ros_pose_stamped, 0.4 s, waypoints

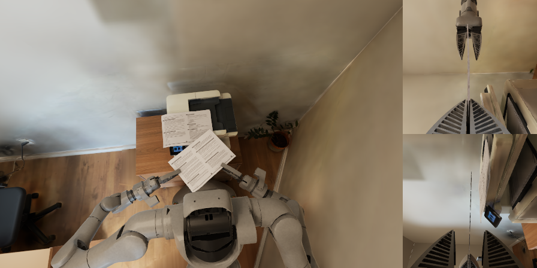R 241 -111 376, 63 78 0, 0 0 -100, 44. L 237 125 377, 38 -92 0, 0 0 -100, 1. Camera -5 8 1465, 38 -2 -93, -10 -100 -2
right_pose: {position: {x: 0.2408, y: -0.1108, z: 0.3756}, orientation: {x: -0.665, y: 0.236, z: -0.238, w: 0.667}}
right_gripper: {position: 0.0443}
left_pose: {position: {x: 0.2373, y: 0.1246, z: 0.3768}, orientation: {x: -0.138, y: 0.694, z: -0.693, w: 0.136}}
left_gripper: {position: 0.0011}

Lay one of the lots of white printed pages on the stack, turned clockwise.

right_pose: {position: {x: 0.2409, y: -0.1108, z: 0.3765}, orientation: {x: -0.666, y: 0.236, z: -0.239, w: 0.666}}
right_gripper: {position: 0.0000}
left_pose: {position: {x: 0.2373, y: 0.1246, z: 0.3768}, orientation: {x: -0.138, y: 0.695, z: -0.693, w: 0.136}}
left_gripper: {position: 0.0000}
